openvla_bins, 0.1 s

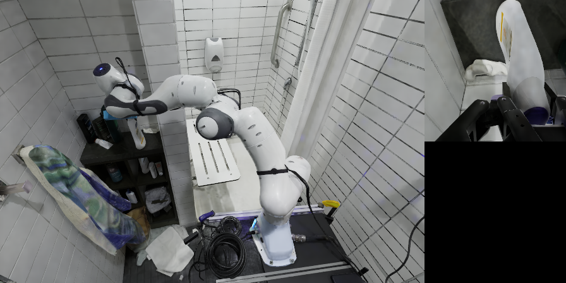R -422 -122 1051, -4 43 90, -100 7 -7, 39. Camera 906, 0 -76 -65

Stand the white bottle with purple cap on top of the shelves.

128 127 128 129 128 127 20
